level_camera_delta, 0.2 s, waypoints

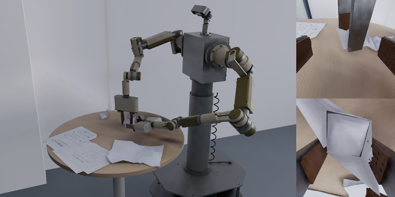R -130 789 1730, 1 100 0, 92 -1 -40, 49. L -89 773 1681, -71 25 66, 68 -3 74, 84. Camera 872, 0 34 94, 100 0 0

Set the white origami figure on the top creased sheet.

R500500500500500500499 L511501510501502505500
